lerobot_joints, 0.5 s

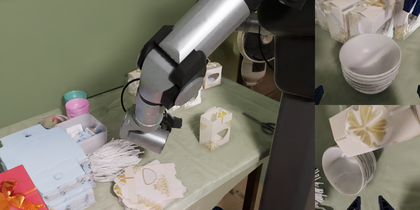R joints -41 -7 29 -72 -42 72 -41, 381 77 108, 13 49 -86, -22 -83 -50, 21. L joints -21 50 -68 -60 26 -42 73, 358 193 66, 62 -71 -34, -76 -66 -1, 103. Camera -418 836 707, 67 -55 -51, -64 -77 0
{"right_j1.pos": -41.1, "right_j2.pos": -6.7, "right_j3.pos": 29.1, "right_j4.pos": -71.9, "right_j5.pos": -42.4, "right_j6.pos": 71.6, "right_j7.pos": -40.8, "right_grip.pos": 21, "left_j1.pos": -21.1, "left_j2.pos": 49.8, "left_j3.pos": -68.0, "left_j4.pos": -60.0, "left_j5.pos": 26.5, "left_j6.pos": -42.2, "left_j7.pos": 72.7, "left_grip.pos": 100}

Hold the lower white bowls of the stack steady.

{"right_j1.pos": -43.4, "right_j2.pos": -9.1, "right_j3.pos": 34.6, "right_j4.pos": -70.8, "right_j5.pos": -46.3, "right_j6.pos": 68.0, "right_j7.pos": -37.7, "right_grip.pos": 20, "left_j1.pos": -22.0, "left_j2.pos": 49.3, "left_j3.pos": -68.9, "left_j4.pos": -58.7, "left_j5.pos": 26.1, "left_j6.pos": -42.4, "left_j7.pos": 71.3, "left_grip.pos": 100}
